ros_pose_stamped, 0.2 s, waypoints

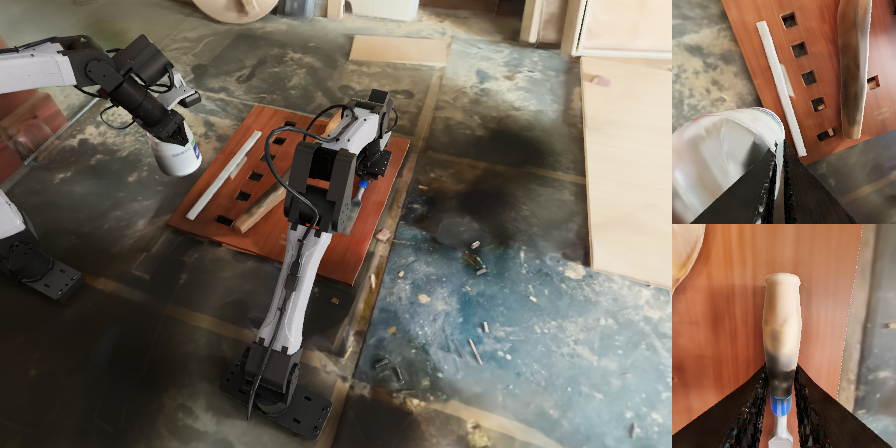R 552 -243 43, 27 5 -96, 10 -99 -3, 27. L 352 131 177, 34 -17 -93, -27 -96 8, 8. Camera -117 -481 776, 54 27 -80, 43 -90 -1
right_pose: {position: {x: 0.5523, y: -0.2427, z: 0.0426}, orientation: {x: -0.989, y: -0.047, z: -0.140, w: 0.021}}
right_gripper: {position: 0.0270}
left_pose: {position: {x: 0.3523, y: 0.1305, z: 0.1775}, orientation: {x: 0.973, y: -0.127, z: 0.180, w: 0.062}}
left_gripper: {position: 0.0077}

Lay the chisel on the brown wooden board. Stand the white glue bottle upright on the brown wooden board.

right_pose: {position: {x: 0.5518, y: -0.2469, z: 0.0383}, orientation: {x: -0.989, y: -0.044, z: -0.140, w: 0.007}}
right_gripper: {position: 0.0463}
left_pose: {position: {x: 0.3443, y: 0.0834, z: 0.1942}, orientation: {x: 0.960, y: -0.193, z: 0.189, w: 0.077}}
left_gripper: {position: 0.0000}
